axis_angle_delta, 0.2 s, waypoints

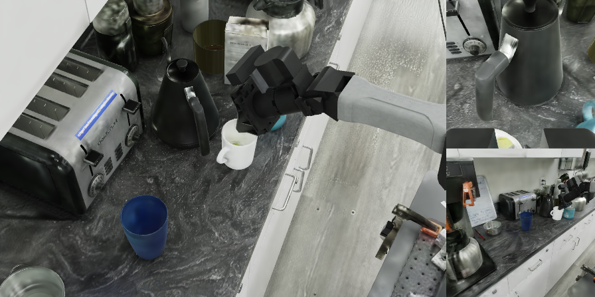R 547 -10 104, 75 1 -66, -3 -100 -5, 9. Camera 194 686 1072, 30 -52 -80, -86 -51 1

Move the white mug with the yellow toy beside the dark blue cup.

position: -1.8 7.0 0.0; rotation: 0.04 0.05 1.00 7.1; gripper: 0.0
